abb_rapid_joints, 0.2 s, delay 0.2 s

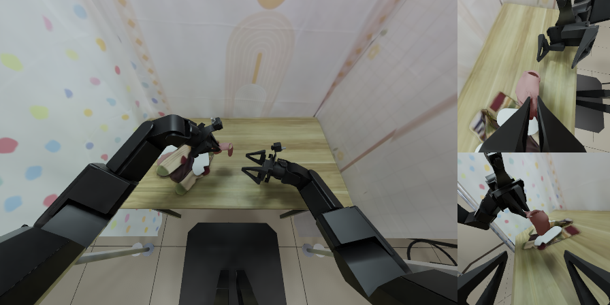R joints -7 15 15 -67 -43 66 17, 464 -44 133, 27 96 -2, 85 -25 -47, 92. L joints 24 -26 -32 92 45 -49 -63, 496 68 183, 12 -64 -76, -98 -19 1, 11. Torso joints 20. Base. Camera 220 23 629, 50 0 -87, 1 -100 0
T_ROB_R: MoveAbsJ [-6.7,14.7,14.9,-66.9,-43.0,66.3,17.5], vmax, fine, tool0;
T_ROB_R: g_MoveTo 92.3;
T_ROB_L: MoveAbsJ [23.7,-26.0,-32.0,91.8,45.1,-48.7,-63.3], vmax, fine, tool0;
T_ROB_L: g_MoveTo 10.9;
Set_torso [20.0];
Set_base [0.0,0.0,0.0];

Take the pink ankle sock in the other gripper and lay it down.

T_ROB_R: MoveAbsJ [-9.8,9.9,10.9,-66.8,-17.1,69.1,-2.0], vmax, fine, tool0;
T_ROB_R: g_MoveTo 87.2;
T_ROB_L: g_MoveTo 0.0;
Set_base [-0.1,0.0,0.0];
